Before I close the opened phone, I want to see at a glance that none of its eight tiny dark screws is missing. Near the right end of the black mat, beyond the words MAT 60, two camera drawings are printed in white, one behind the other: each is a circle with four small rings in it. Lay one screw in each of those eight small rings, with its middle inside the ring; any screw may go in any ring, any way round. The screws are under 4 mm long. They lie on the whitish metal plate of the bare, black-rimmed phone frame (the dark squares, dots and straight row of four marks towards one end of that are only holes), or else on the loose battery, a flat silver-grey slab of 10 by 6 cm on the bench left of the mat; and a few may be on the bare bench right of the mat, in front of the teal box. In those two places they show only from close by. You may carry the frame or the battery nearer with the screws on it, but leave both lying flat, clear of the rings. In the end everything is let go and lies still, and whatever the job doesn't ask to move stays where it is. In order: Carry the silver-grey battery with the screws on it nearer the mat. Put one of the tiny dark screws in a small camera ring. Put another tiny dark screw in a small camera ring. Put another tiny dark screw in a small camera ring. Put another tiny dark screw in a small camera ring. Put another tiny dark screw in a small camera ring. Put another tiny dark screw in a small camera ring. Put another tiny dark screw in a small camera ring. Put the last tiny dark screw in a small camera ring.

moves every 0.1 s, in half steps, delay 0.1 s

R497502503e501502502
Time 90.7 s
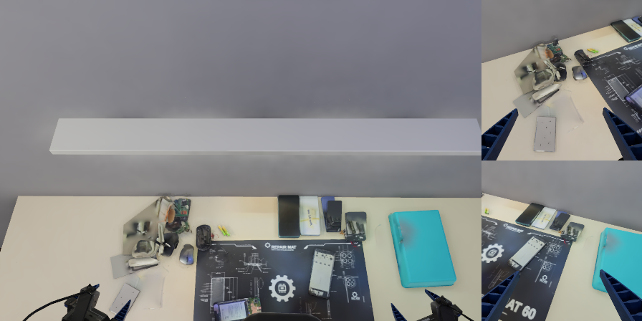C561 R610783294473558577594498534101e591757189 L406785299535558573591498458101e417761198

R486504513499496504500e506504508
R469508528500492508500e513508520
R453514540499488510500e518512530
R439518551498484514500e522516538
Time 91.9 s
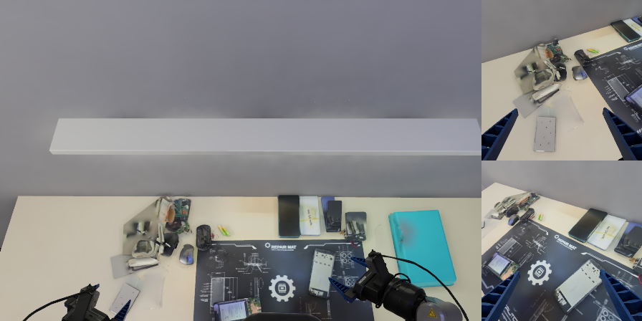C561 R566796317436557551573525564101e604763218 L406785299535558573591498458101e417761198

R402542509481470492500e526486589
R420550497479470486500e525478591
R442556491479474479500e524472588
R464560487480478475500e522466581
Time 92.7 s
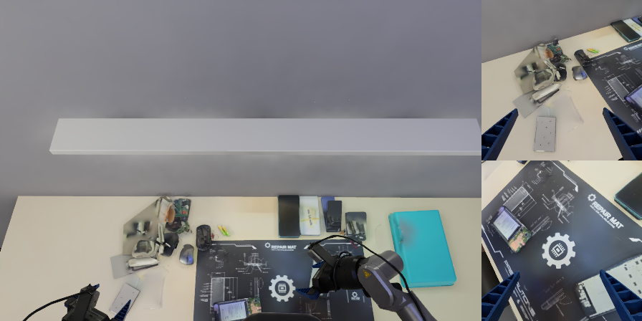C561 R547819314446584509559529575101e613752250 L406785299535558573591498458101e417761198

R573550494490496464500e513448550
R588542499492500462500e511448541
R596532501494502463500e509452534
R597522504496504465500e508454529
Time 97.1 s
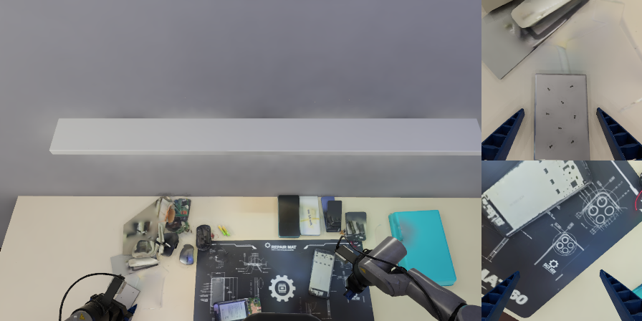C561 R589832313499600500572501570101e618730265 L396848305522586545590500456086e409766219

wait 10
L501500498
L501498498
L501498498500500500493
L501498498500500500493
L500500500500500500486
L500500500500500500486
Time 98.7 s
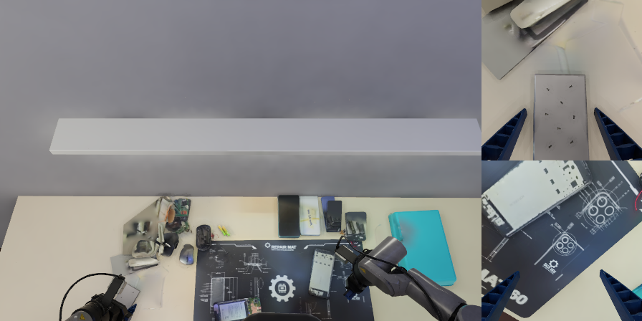C561 R589832313499600500572501570101e618730265 L396848305522586545590500456078e409766219

L500498500500500500486
L500498500500500500486
L500500500500500500486
L498500499500500500486
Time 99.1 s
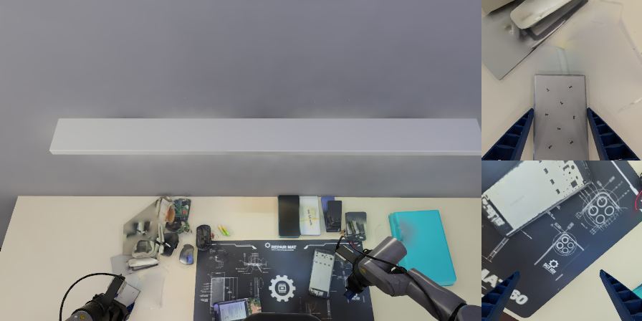C561 R589832313499600500572501570101e618730265 L396847305522586545590500456063e409766219

L500500500500500500493
L500500500500500500493
L500494500500500500493
L500488500
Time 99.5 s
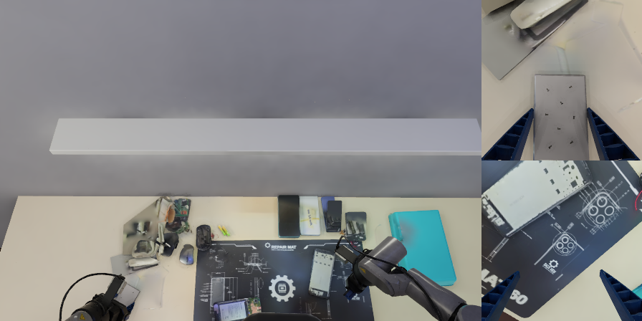C561 R589832313499600500572501570101e618730265 L396847305523586545590499456063e409766219

L498480501
L498474501
L498484501
L498494501
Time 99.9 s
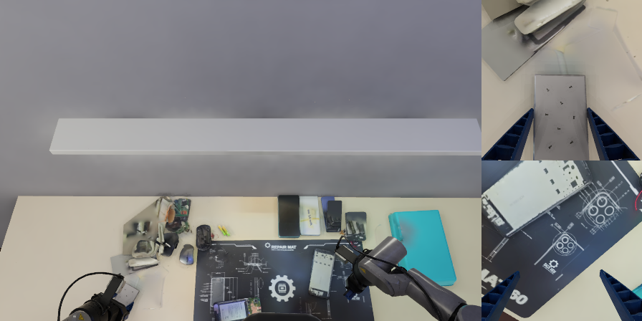C561 R589832313499600500572501570101e618730265 L396844305523586545590499456063e408765218

hold
hold
L504486501
L508474502
L517468505499504502490
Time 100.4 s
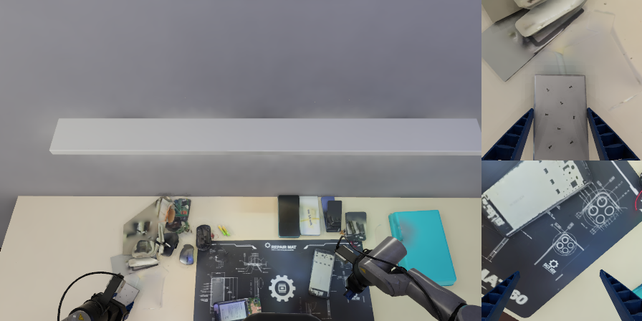C561 R589832313499600500572501570101e618730265 L397842305523586545590499456063e408765217

L526470505
L538482507500506500490
L546496505500506500490
L558500507500506500490
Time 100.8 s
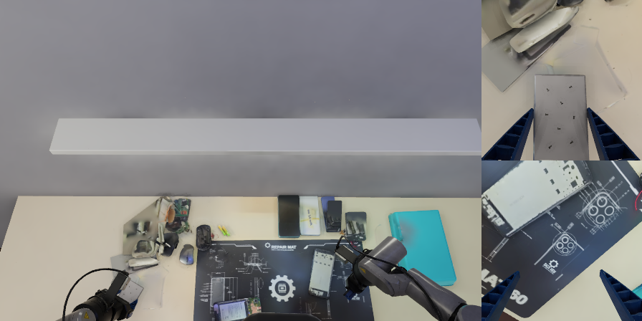C561 R589832313499600500572501570101e618730265 L402837306523587544589500454063e408764216

L564500508501508498490
L572500511501510498490
L578500512500510500490
L587498515502512501490
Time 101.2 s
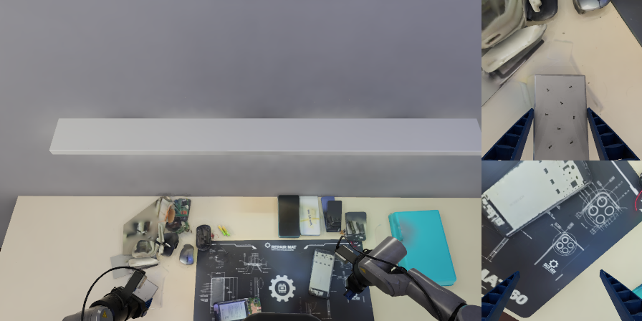C561 R589832313499600500572501570101e618730265 L415838307526587542586499449063e411767216

L591498516502512499490
L597498516501512498490
L600498515501512498490
L603496518502512499490
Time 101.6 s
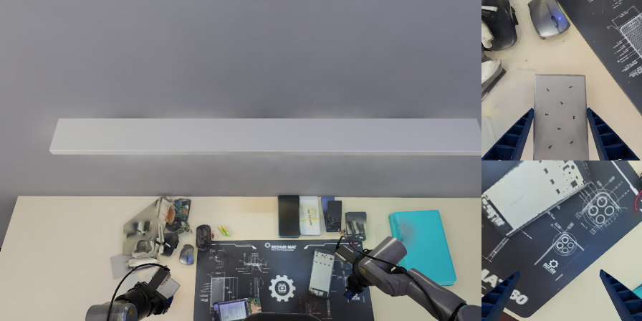C561 R589832313499600500572501570101e618730265 L433838310529587540582500443063e416771218

L605498518500512500490
L611496518501514498490
L611494518502514499490e521518535
L611496518502514499490e519514541
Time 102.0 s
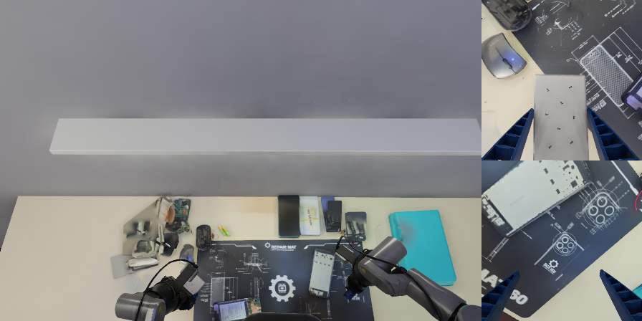C561 R589832313499600500572501570101e618730265 L454838313532587538577499436063e423776224

L611496518502516499490
L611498518501514498490
L609498518500514500490
L609496518500514500490e522508561
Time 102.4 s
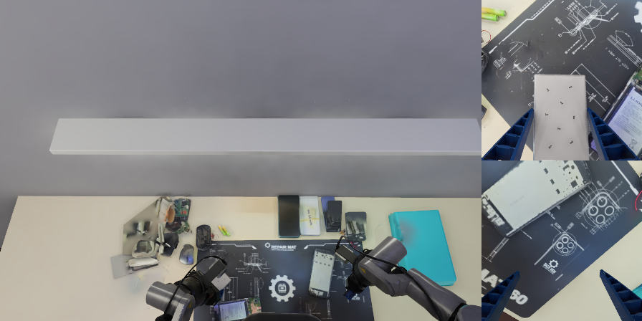C561 R589832313499600500572501570101e618730265 L476838316535587535570500429063e429779233

L609496518501514498490e516502565
L601496517502514501490
L599496517502512499490
L598496514502512499490e532496562
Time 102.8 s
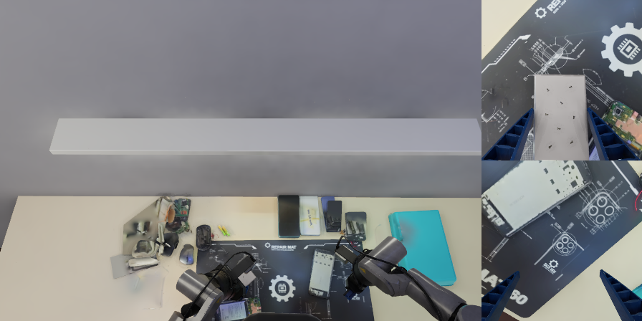C561 R589832313499600500572501570101e618730265 L497838319538587531564499423063e435780244

L594498515500512500490e524490567
L585496515502514501490
L583494514502510499490
L576496512501508498490
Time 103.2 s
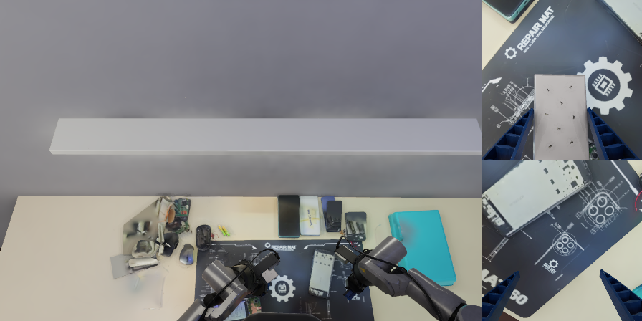C561 R589832313499600500572501570101e618730265 L515838322541587528558500419063e443779256

L572496511500508500490e525480557
L562498510502508501490e514476558
L551500511504510501490
L541516508500506500490
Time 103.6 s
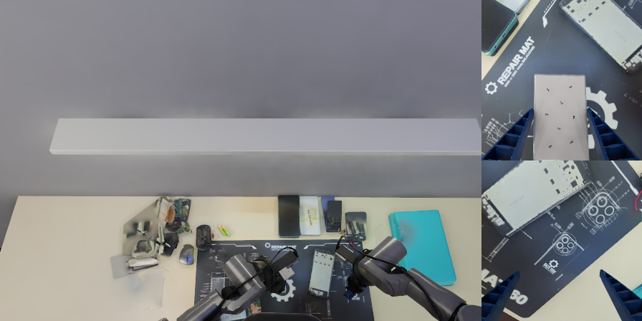C561 R589832313499600500572501570101e618730265 L528838324542587527554500416063e449776265

L540524506501506498490
L527524502e505482533
L519518499e494480536
L503518505
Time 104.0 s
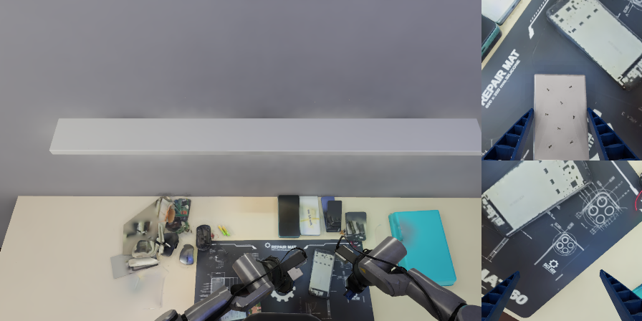C561 R589832313499600500572501570101e618730265 L535842324544586525552499414063e453774269

L501518502
L500514500
L505508497e494488519
L505506497e491484524
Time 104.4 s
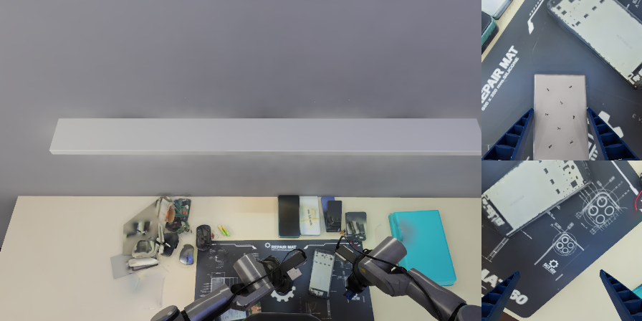C561 R589832313499600500572501570101e618730265 L535846325543586526552499414063e453773271

L497504503
L498504501
L498504499
L496504499
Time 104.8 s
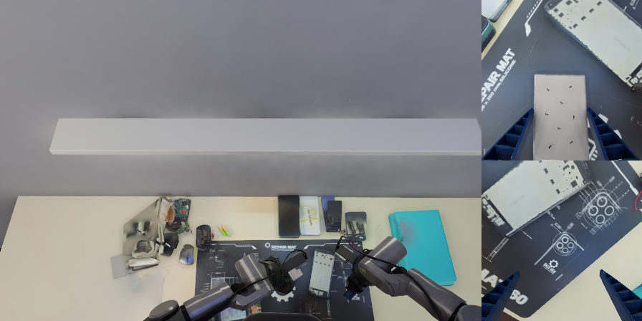C561 R589832313499600500572501570101e618730265 L535846325544586526551500414063e451771274

L496504499
L496504499
L498502499
hold
L496502499
L498502499
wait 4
L498500499
L498498499
L498498499499500502514
L498498499500500500513e495494509
L502496501500500500509e495494509
L504496499
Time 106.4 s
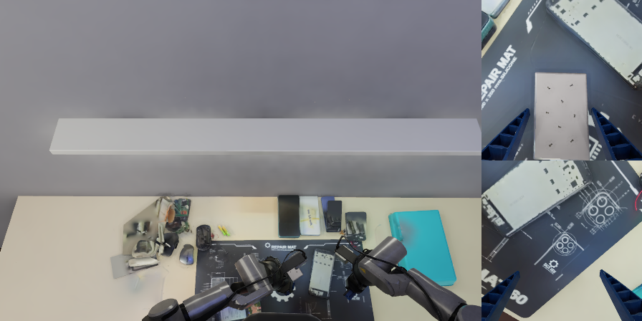C561 R589832313499600500572501570101e618730265 L534846325543587525552500414074e451771275

L504496499
L504498501
L504488501
L504478501
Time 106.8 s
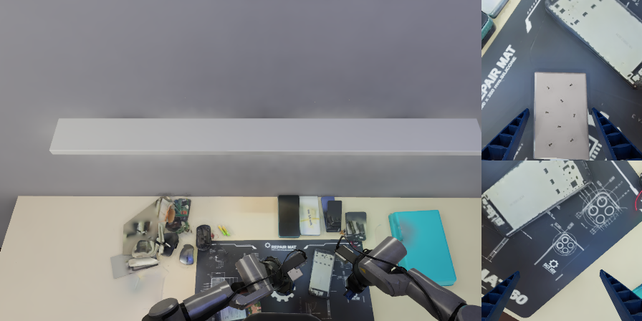C561 R589832313499600500572501570101e618730265 L534846325543587525551500414074e451770275

L495456503
L486442504501498498500e465484521
L469456506501494496500e454486514
L453476503502494499500
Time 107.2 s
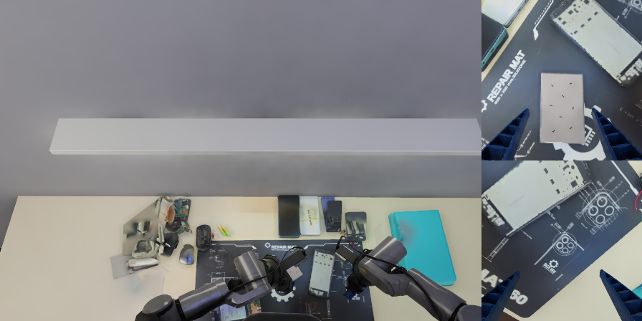C561 R589832313499600500572501570101e618730265 L532838325543586526552499415074e446769277

L435494500500490500500
L428496504502488499500
L412500503502484501500
L406498501501484498500
